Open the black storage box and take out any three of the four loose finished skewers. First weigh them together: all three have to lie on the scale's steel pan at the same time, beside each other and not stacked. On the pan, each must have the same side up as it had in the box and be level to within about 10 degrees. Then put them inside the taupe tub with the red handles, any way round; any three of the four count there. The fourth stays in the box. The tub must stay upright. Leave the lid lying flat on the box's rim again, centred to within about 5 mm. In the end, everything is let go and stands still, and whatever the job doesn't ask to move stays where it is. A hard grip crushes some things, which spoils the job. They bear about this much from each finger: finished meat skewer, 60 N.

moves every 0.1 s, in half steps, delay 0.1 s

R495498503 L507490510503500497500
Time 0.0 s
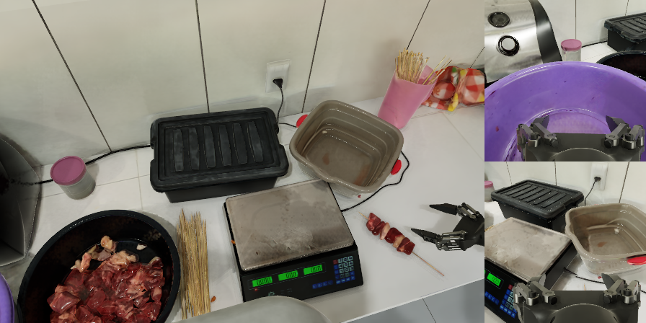C554 R606684341444557560573500568090e619660213 L334683268520558579597498477089e383655153

R490496507500498500500 L514482523506500493500
R478492519500494500500e518458511 L533460553510498486500
R468488526498490499500e524444519 L549442576516498480500e482490512
R458494532494486498500 L566434596521500477500e479490517
R447486541496484499500 L571444601520500474500
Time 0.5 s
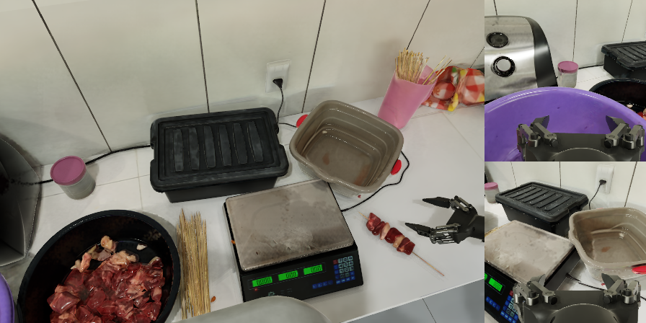C554 R601682345441557557570501572090e622654216 L341673281525546585597488478089e380655156

R436484548496484499500e528454562 L581452610513502477500
R431482553498482499500e526448570 L586458614505502481500
R431490551497480497500 L592468616499504487500e447460547
R431492551495480495500 L594480614493506490500e440440558
R429492553496480493495 L595498612488506490500
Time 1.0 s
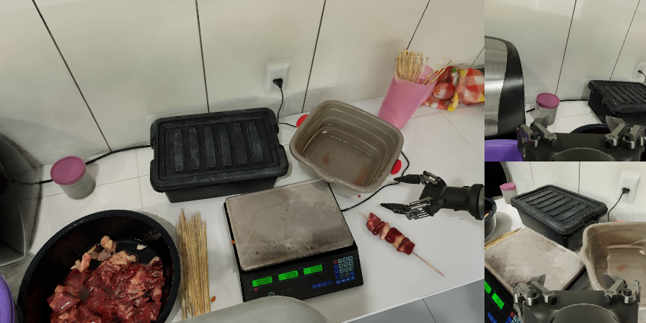C554 R586678357434559547559502581090e627645232 L360662310531535588594472478089e370652166

R427494552494480492495 L594502610490504491500
R427498552494482490492e502462594 L595506610491504489500
R425500551495480488495e495464596 L595506610493506490500
R424504549494480490493 L594516608492506491500
R425504551494480490495 L590522607490504491500
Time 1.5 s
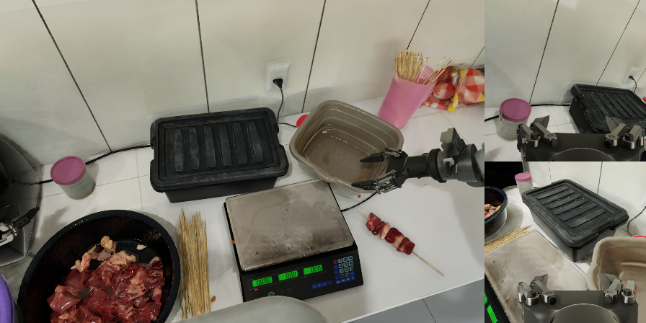C554 R568676370433566533545501589082e628638255 L384661340538538585589461477089e356637190

R426504550494482490493 L593532603487500496500
R423502551494482490495 L591536603485496502500
R428502548494482490494 L597542598480492513500
R431502547496482491500 L595546596477488521500
R443502538496486493495 L603546592479490523500
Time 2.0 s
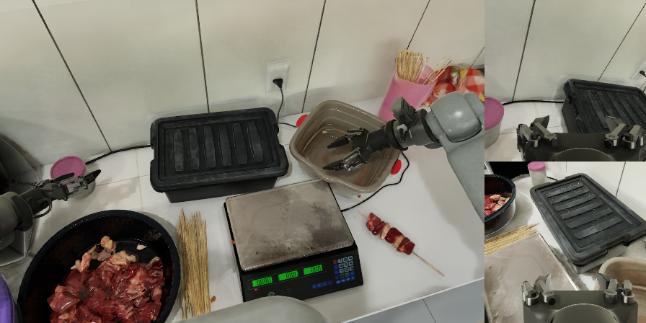C554 R551677382434573520531502595073e622633278 L407670367532551580591461488089e354621226

R452502530496488493500 L599552591479490523500
R469502522497492495500 L598556588479488523500
R477500514501494498500 L595558589479486523500
R492500506 L595560589479486523500
Re498484501 L593558591479486523500
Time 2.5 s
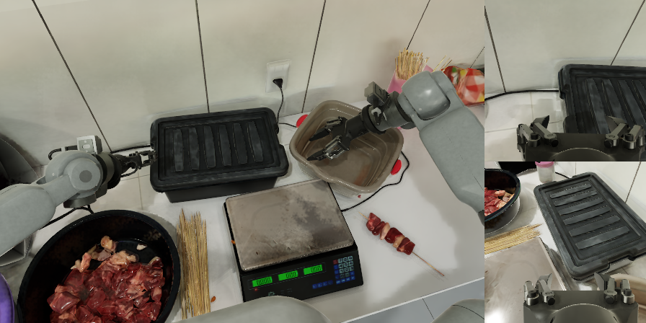C554 R542677387436576514524503597069e616630291 L434685390510571570598481505089e373611268

Re500484500 L582552584482488520500
R503498503 L573546579484488518500
R499496504 L544532558488490513500
L526518539494492507500
L498506520499494504500e521524514
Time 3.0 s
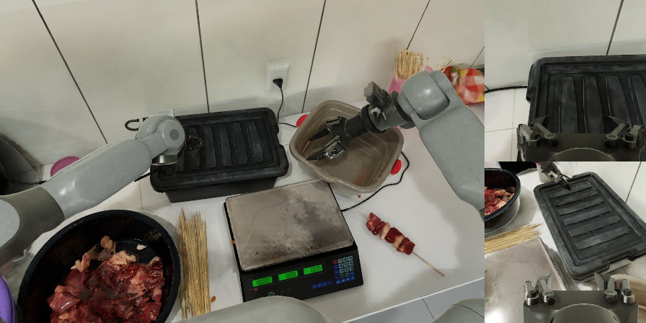C554 R542677388436576513523502597069e615628291 L453696407493581559599498515089e404614295

L503502505e503518505
hold
hold
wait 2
L502516509
L505532518
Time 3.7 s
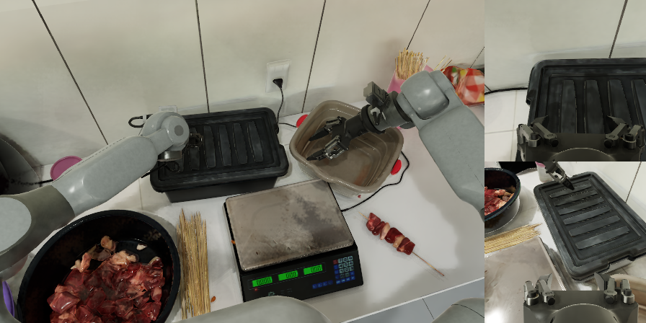C554 R542677388436576513523503597069e615628291 L454697409491581558599499516089e407618296

L508546515
L505548512
L502542509
L501536504e505532505
L501520502e499522502
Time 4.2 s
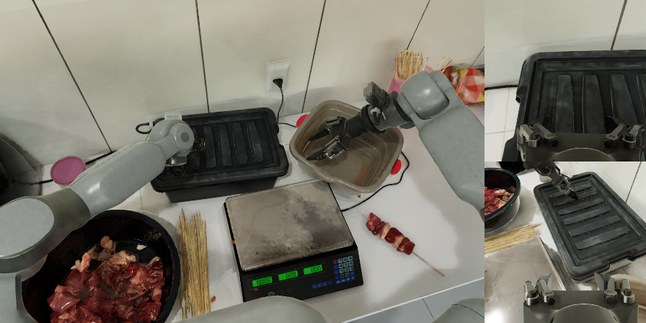C554 R542677388436576513523503597069e615628291 L455707412491581558599500516089e411623299

L502508499
hold
hold
L501502498498500499476
L501502498498500499476
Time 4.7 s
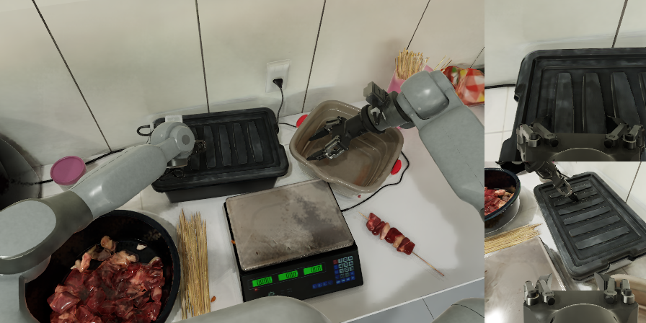C554 R542677388436576513523503597069e615628291 L455708412491581558599499516086e411626299

L501502498500500500482
L501504498500500500483
L501504498500500500483
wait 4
L501490498
L501480498
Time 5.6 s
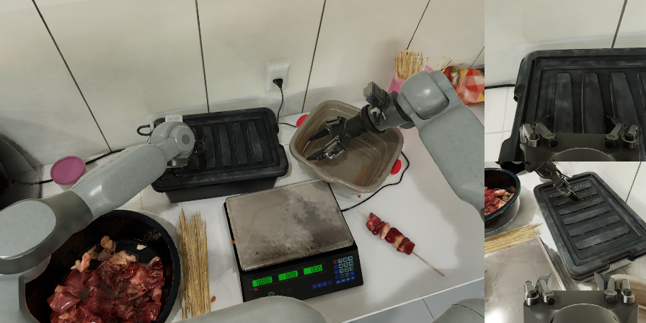C554 R542677388436576513523503597069e615628291 L455708412491581558599499516083e410625299

L497448497
L494418498
L480414484
L465428463502498499490
L441454436
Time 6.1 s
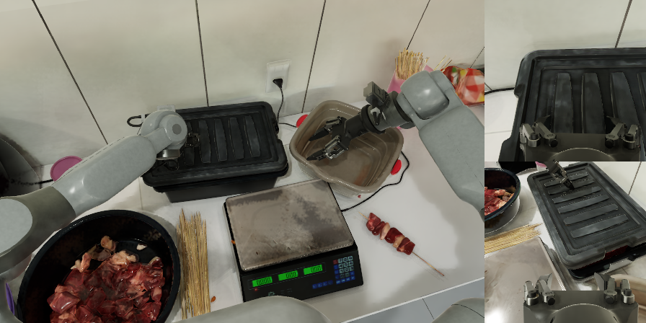C554 R542677388436576513523503597069e615628291 L450697408490582557599500517083e404619295

L434464419504498499490
L422476407
L426478402
L424476403502500501490
L423474405
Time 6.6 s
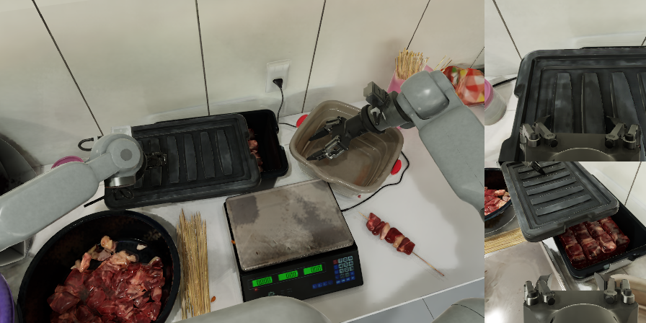C554 R542677388436576513523503597069e615628291 L429692385489582556598500520083e380613277

L422474407502498499490
L421474407
L421474407504498501490
L421474407
L422476409
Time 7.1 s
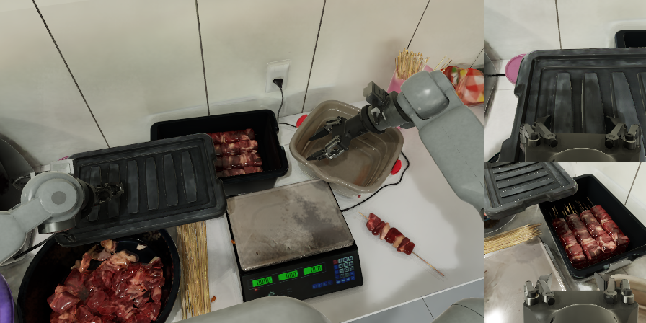C554 R542677388436576513523503597069e615628291 L406689360487582556597500523083e361613250

L421476411502498499490e463510373
L436476426e477508392
L444476440
L465482463
L479484479504498501490
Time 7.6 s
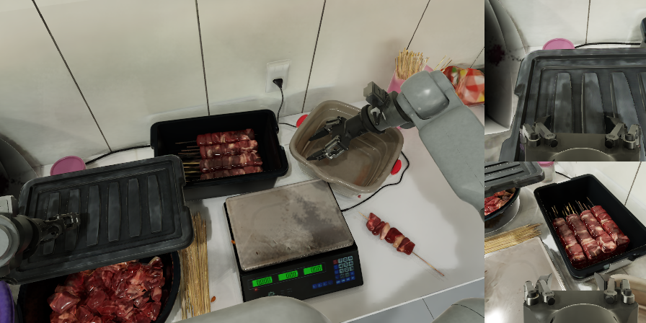C554 R542677388436576513523503597069e615628291 L388686339487582555597499524083e353617222

L493484496
L497486503
L500488506
L500488506
L500488506
L501490504
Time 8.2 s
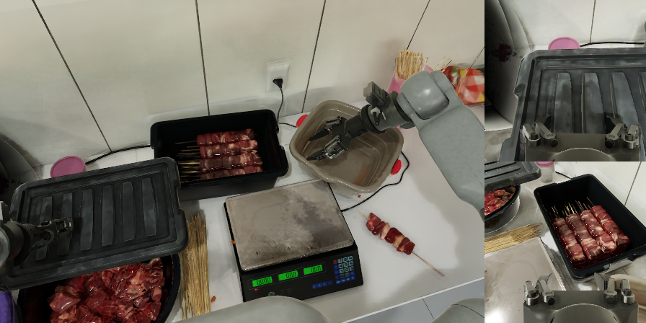C554 R542677388436576513523503597069e615628291 L386685337486582556597499525083e353619218

L501494504
L501496502
hold
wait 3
R486506506499498496500
R472510511500496494500
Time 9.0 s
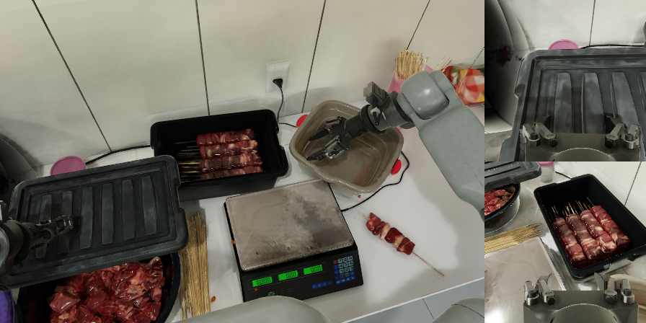C554 R542677388436576513523503597069e614628292 L387684338486581557597499525083e353619218

R433524525500490485493
R407538536502486480493
R378546540501480473490
R373550543502480471493e387454599
R369556544502478470492e366452597
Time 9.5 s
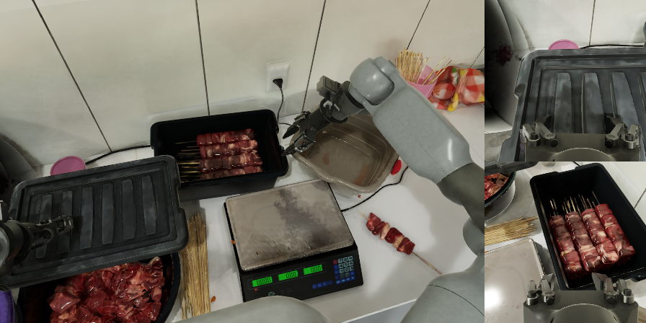C554 R523685396448585509514498599060e600623307 L387684338486581557597499525083e353619218

R376558542504476466494
R378568542505474462500
R379582536504470457500
R403596526504474464500
R426602518504482472500e356530530
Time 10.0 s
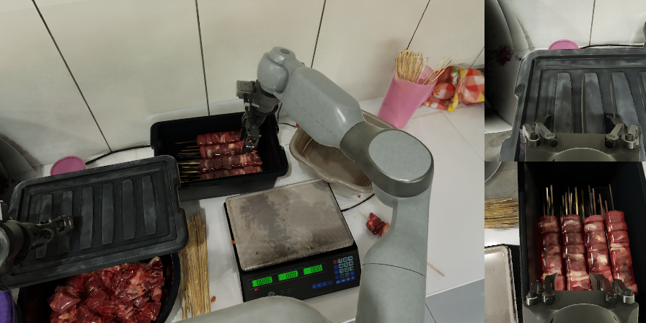C554 R495701408475597505491493599053e563618327 L387684338486581557597499525083e353619218

R467584507500492485500e419526514
R488558499500496494500
R504528501
R505514497
R502504499
